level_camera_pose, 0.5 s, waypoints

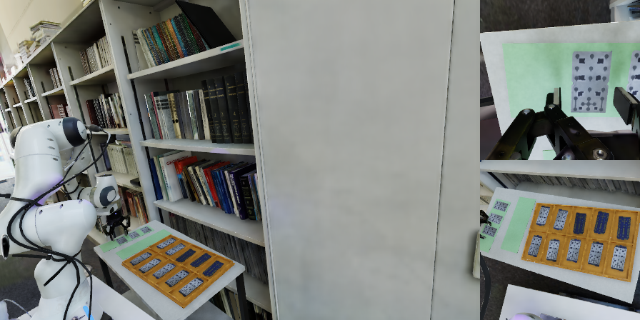R -712 642 1200, -5 100 3, 74 2 67, 60. Camera 643, -3 25 97, 99 12 0
R322661550495600503574502567060

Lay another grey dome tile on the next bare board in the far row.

R322665553494600506575501566059
